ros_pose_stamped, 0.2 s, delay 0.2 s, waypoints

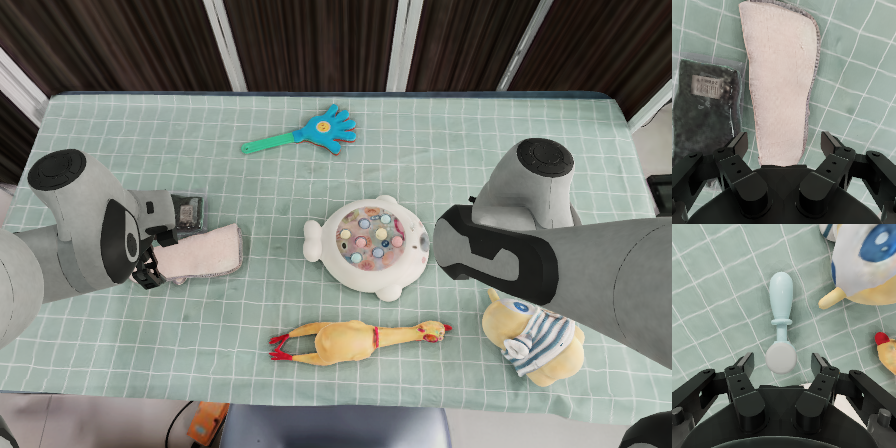R 517 -257 65, 0 0 -100, -91 40 0, 68. L 469 348 72, 0 1 -100, -95 -33 0, 85. Camera 210 -11 854, 40 2 -91, 5 -100 -1
right_pose: {position: {x: 0.5175, y: -0.2566, z: 0.0646}, orientation: {x: 0.546, y: -0.838, z: -0.001, w: 0.002}}
right_gripper: {position: 0.0679}
left_pose: {position: {x: 0.4693, y: 0.3480, z: 0.0718}, orientation: {x: -0.815, y: 0.580, z: 0.004, w: 0.003}}
left_gripper: {position: 0.0849}

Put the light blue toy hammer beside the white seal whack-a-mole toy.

right_pose: {position: {x: 0.5185, y: -0.2560, z: 0.0476}, orientation: {x: 0.530, y: -0.848, z: -0.001, w: 0.000}}
right_gripper: {position: 0.0683}
left_pose: {position: {x: 0.4691, y: 0.3485, z: 0.0716}, orientation: {x: -0.814, y: 0.581, z: 0.003, w: 0.002}}
left_gripper: {position: 0.0850}
